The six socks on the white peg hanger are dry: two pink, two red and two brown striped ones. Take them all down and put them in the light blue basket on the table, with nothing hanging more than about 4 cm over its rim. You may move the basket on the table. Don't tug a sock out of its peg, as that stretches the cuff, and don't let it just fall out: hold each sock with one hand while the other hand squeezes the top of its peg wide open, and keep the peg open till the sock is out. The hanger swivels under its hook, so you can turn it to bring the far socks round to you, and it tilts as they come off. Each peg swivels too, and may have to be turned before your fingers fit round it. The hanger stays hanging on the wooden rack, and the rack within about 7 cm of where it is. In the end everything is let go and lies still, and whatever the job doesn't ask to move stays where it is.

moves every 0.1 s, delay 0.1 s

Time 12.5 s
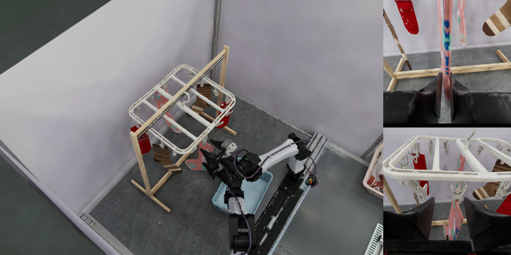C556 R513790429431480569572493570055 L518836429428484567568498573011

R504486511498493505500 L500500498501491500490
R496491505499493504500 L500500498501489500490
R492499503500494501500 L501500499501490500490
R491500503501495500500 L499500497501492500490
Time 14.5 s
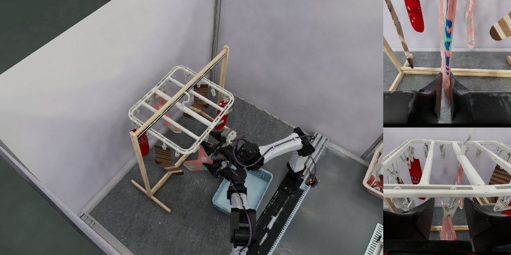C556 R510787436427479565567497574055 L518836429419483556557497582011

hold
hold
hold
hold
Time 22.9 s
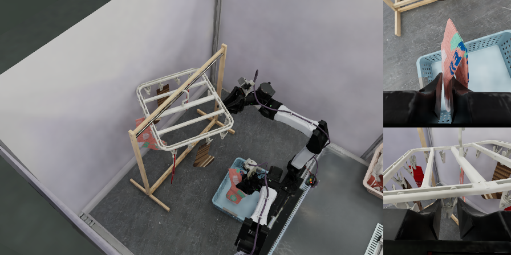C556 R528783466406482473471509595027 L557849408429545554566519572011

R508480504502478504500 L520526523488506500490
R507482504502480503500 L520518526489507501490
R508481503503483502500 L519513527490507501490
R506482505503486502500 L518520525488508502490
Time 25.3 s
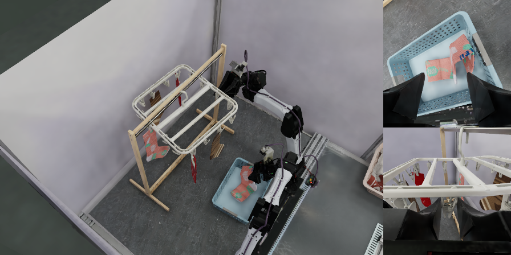C556 R526778478420479444441505581027 L578855426435555553575530559079

L460449507532493514506
L462448513534494514500
L461450516534493515500
L461452516533493515500
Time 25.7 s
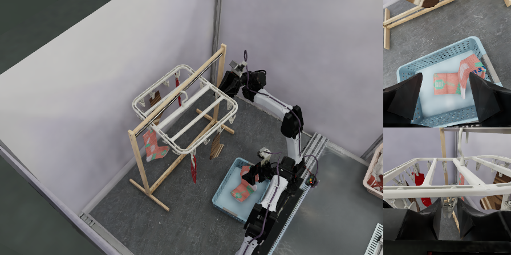C556 R526778478420479444441506581027 L569847425429534562570522568086

L464452516532492514500
L469451514530492512500
L474451512528492510500
L481458506521493507500
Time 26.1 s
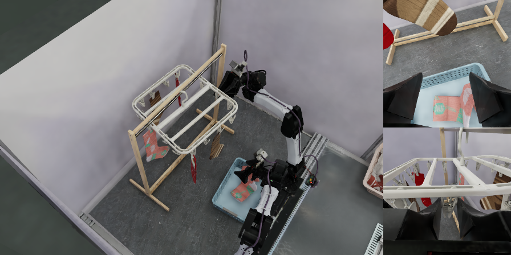C556 R526778478420479444441506581027 L561842428426510566567514573086

L482462502518493505500
L483465499515494504500
L483471498513494503500
L484477498510495503500
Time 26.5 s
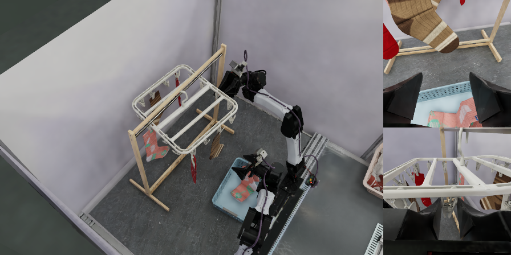C556 R526778478420479444441506581027 L558835430424495565564505576086

L486483498509495503500
L487489499507496504500
L488495501505497504500
L491500501502498504500
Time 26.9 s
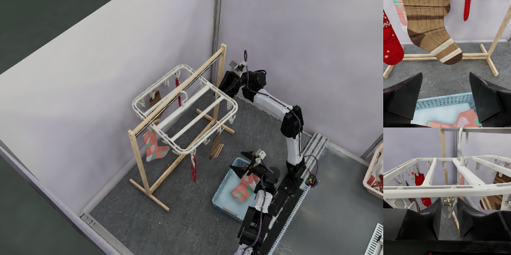C556 R526778478420479444441506581027 L554829430422486560561497579086

L494500501500499503500
L497502501498499503500
L498505502496500503500
L499507503496500503500
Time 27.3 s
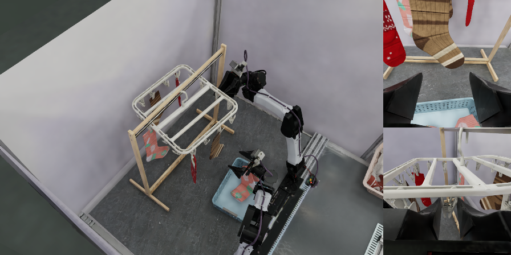C556 R526778478420479444441506581027 L553827429421483558560493580086

L499508503495500503500
L499507503496500503500
L499505502497500502500
L500502501
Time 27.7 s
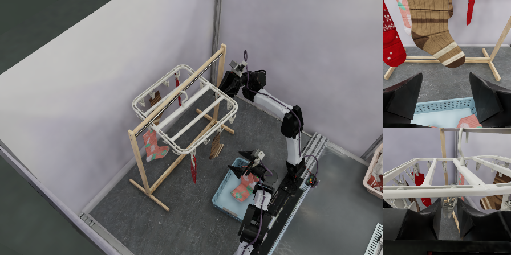C556 R526778478420479444441506581027 L552828429421483558560497580086

hold
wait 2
L493500494500509500500
L486500488499517500500
L479497482500524499500
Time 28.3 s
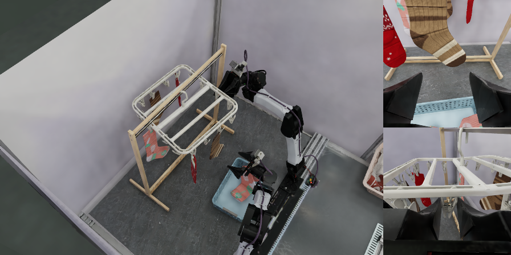C556 R526778478420479444442506581027 L551831429423484562562502578086

L477484483505527496500
L481483488507530494500
L484492493505532495500
L486498497502533496500
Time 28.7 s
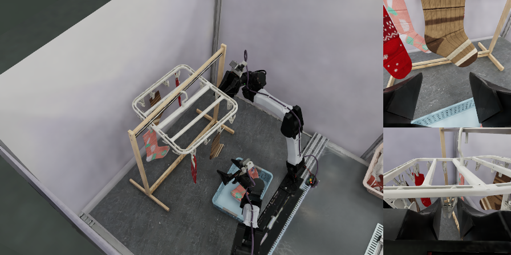C556 R526778478420479444442506581027 L540829421438484577577502563086

L488498499502534496500
L491495506503535496500
L494493512503535496500
L501493525503530496500
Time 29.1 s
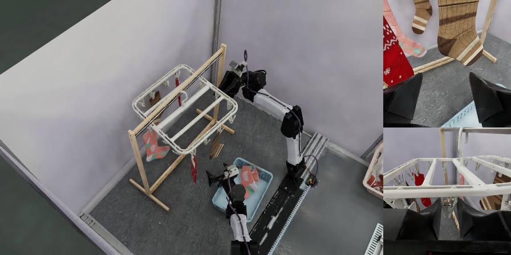C556 R526778478420479444442506581027 L529831420459486590591501542086

L507492534503525497500
L511488544504518497500
L508481549506512498500
L502475546508506498500
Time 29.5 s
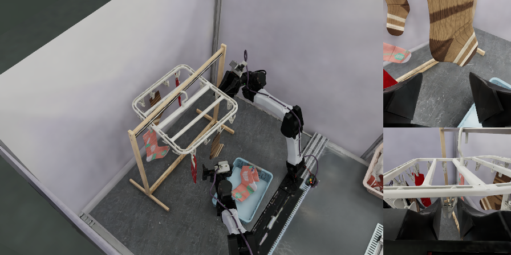C556 R526778478420479444442506581027 L527836429479491597598500521086

L497473542508502498500
L501474529508500498490
L506474517508500498490
L514476504508499498477
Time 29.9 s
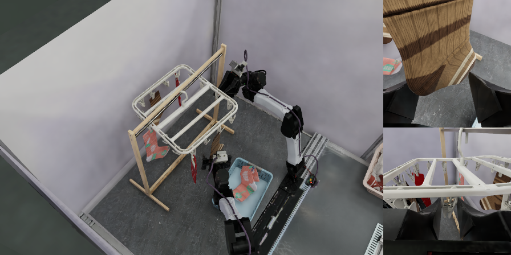C556 R526778478420479444442506581027 L526835441483491598599499517080

L519476498508499498483
L518476496508498498472
L512476494508497498482
L502475492508496498471
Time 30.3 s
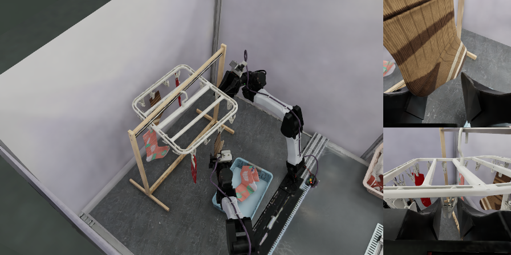C556 R526778478420479444442506581027 L532836442486492599599499514050

L497472492509496498482
R500501500500500500512 L495471492509496498471
R500501500500500500512 L494472493509496498482
R505502503500500500525 L494473494508496498479
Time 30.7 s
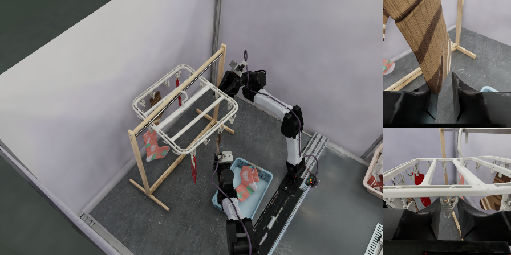C556 R526778478420479444442506581034 L533836441486492599599499514015

R509503507500500500516 L494474494508496498490
R522504513501501500511 L495477496508491498500
R532506519501502500500 L495480498508486498500
R536510509501509499500 L495484501508478499500
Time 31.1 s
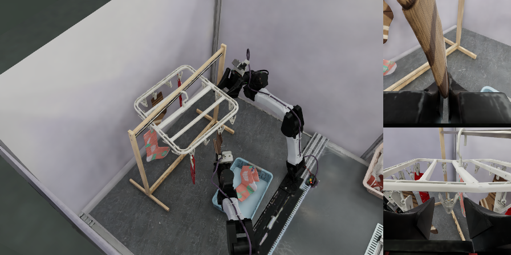C556 R529776481419477445443505582054 L532836441484492598599499516004

R534514495501514498500 L497488503509473499497
R532515476500519496500 L495490505509469500497
R532500465506523500500 L490489505509466500497
R530499467507526502500 L486478502510465500497
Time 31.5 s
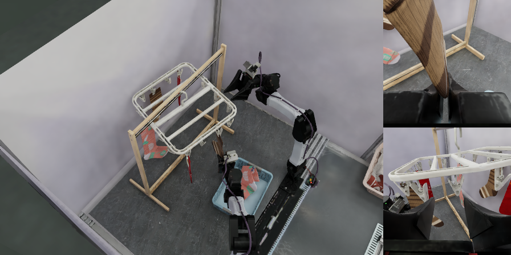C556 R541778480412478458455509589054 L535841442466493594594501534004

R524511475504527500500 L486469499512465500497
R509525491499522496500 L487467496512471500497
R502532494495522493500 L489470495511472499497
R499533491495523493500 L491476494509472499497
